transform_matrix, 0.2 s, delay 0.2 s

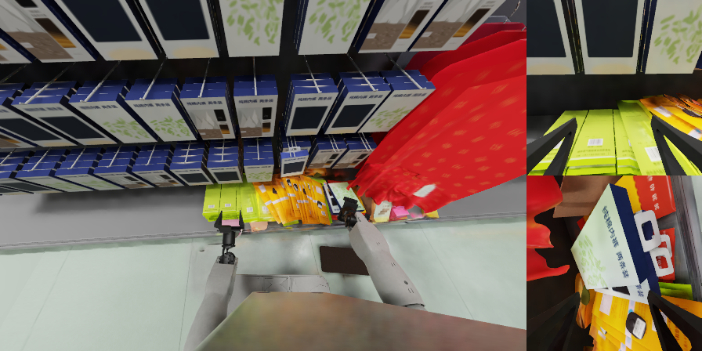R 516 -398 150, 62 -26 -74, -70 24 -67, 85. L 443 223 247, 99 1 14, 1 -100 0, 89. Base. Camera 160 60 1038, 54 0 -84, 0 -100 0
right matrix: -0.351 -0.703 0.618 0.516 -0.936 0.242 -0.257 -0.398 0.031 -0.669 -0.743 0.150; gripper: 0.085
left matrix: -0.143 0.011 0.990 0.443 0.000 -1.000 0.011 0.223 0.990 0.001 0.143 0.247; gripper: 0.089
base: 0.000 0.000 0.000

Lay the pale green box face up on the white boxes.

right matrix: -0.350 -0.716 0.604 0.473 -0.936 0.237 -0.261 -0.389 0.044 -0.656 -0.753 0.156; gripper: 0.086
left matrix: -0.145 0.013 0.989 0.443 0.000 -1.000 0.013 0.222 0.989 0.002 0.145 0.247
